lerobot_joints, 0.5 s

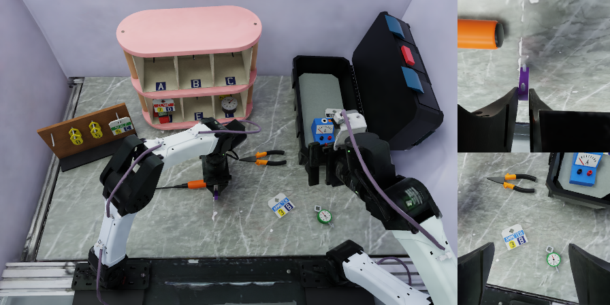R joints 27 43 64 -59 14 10, 202 -234 283, 81 16 -57, 20 -98 0, 79. L joints -46 119 90 -65 -1 -51, 238 25 44, -1 2 -100, 10 -100 -2, 9. Camera -185 13 961, 52 -3 -85, -2 -100 2
{"right_j1.pos": 27.3, "right_j2.pos": 43.2, "right_j3.pos": 64.4, "right_j4.pos": -58.7, "right_j5.pos": 13.5, "right_j6.pos": 9.6, "right_grip.pos": 91, "left_j1.pos": -46.0, "left_j2.pos": 118.9, "left_j3.pos": 90.1, "left_j4.pos": -64.7, "left_j5.pos": -0.8, "left_j6.pos": -51.3, "left_grip.pos": 11}

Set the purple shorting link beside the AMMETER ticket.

{"right_j1.pos": 27.3, "right_j2.pos": 43.2, "right_j3.pos": 64.4, "right_j4.pos": -58.9, "right_j5.pos": 13.3, "right_j6.pos": 9.6, "right_grip.pos": 91, "left_j1.pos": -60.3, "left_j2.pos": 115.1, "left_j3.pos": 94.5, "left_j4.pos": -71.6, "left_j5.pos": -17.9, "left_j6.pos": -35.8, "left_grip.pos": 0}
